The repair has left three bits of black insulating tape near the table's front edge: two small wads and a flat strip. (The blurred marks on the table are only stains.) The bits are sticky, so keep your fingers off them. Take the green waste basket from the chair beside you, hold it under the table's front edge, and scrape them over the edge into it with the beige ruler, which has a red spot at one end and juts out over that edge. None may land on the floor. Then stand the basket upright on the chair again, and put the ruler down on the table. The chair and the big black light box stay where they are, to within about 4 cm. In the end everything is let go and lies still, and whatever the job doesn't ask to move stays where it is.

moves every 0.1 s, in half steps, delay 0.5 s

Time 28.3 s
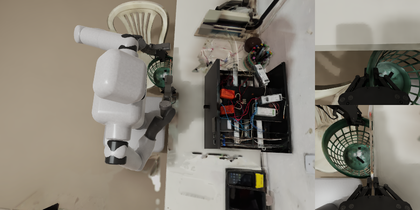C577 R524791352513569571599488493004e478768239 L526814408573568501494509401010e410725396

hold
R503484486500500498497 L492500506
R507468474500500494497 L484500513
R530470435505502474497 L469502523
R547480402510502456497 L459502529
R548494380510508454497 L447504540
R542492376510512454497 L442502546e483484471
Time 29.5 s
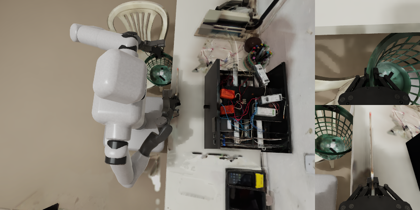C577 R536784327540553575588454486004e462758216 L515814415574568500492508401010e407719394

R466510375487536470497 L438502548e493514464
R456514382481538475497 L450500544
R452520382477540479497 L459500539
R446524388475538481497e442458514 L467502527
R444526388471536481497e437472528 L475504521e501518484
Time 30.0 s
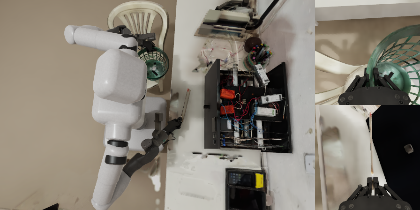C577 R540781293575531558556424468004e440737198 L500814427573568500492508401010e405716389

R442530386469536481497 L485508515e501526480
R442532388467536481497 L489512514
R442534390467534481497 L494514510
R444534392465532481497 L494518506
R457532417472524487497 L500520502
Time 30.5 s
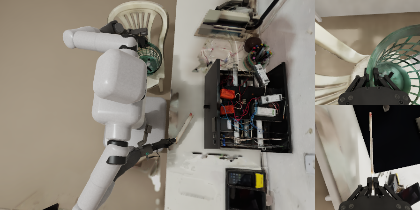C577 R529783263596518523524407472004e427723197 L490814434573568500492509401010e404718385

R470528447482516493497 L500522498
R487524474492508496497e479520535 L502520498e506522494
R494530490e485520533 L502518500e506520494
R498518494 L502510502
R500506496 L500504502
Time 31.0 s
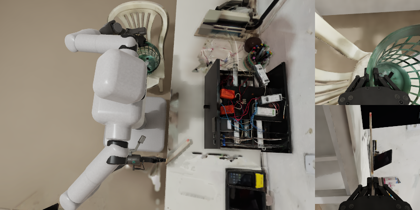C577 R516790236600502492502400495004e416724207 L488818436573568501494509401010e405722384

hold
hold
hold
R500502500500500500531 L500502500500500500533
R500502500500500500531 L500502500500500500533
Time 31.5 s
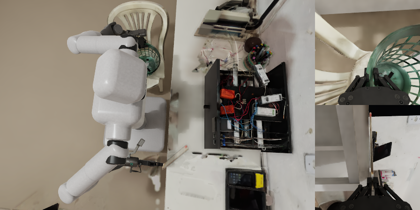C577 R515794233599500489500400499004e413727212 L489821436573568501494509401010e406725383

R498500500500500500523 L500502500500500500526
R498500500500500500505 L498502500500500500508
hold
hold
hold
hold
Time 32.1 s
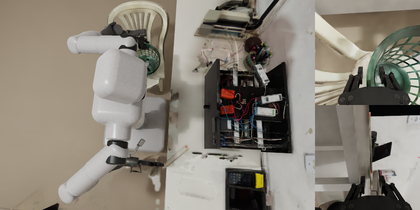C577 R515794233599500489500400499033e412727212 L489821436574568501494509401040e406724383

R482500503 L494478500
R464500505 L488458500
R436504506 L474428503
R418504509e463472533 L466410501
R430506508e463476539 L468424501
R450504500 L476444501e489480462
R478500499 L488472500e495500470
R492502500 L498488506
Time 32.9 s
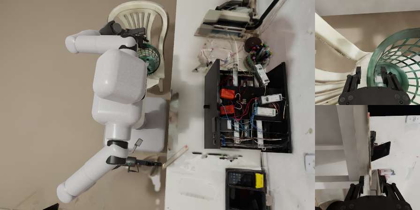C577 R508793233599499489499400499033e410725214 L487813436574567501493508401041e404721381

hold
hold
hold
hold
hold
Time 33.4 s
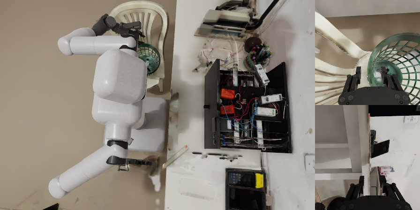C577 R497794235599500489500400499033e405721218 L482802436574568501493509401041e401713376

hold
hold
hold
hold
hold
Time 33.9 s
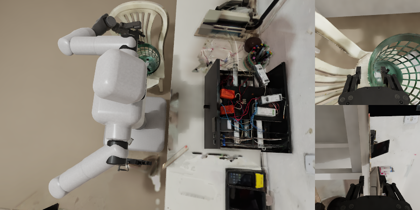C577 R497794235599500489500400499033e405721218 L482801436574568501494509401041e401713376

hold
hold
hold
hold
hold
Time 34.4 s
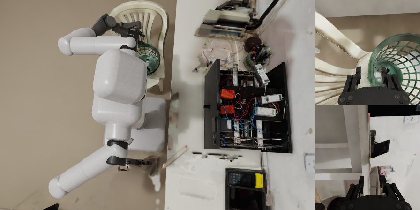C577 R497794235599500489500400499033e405721218 L482801436574568501494509401041e401713375

done
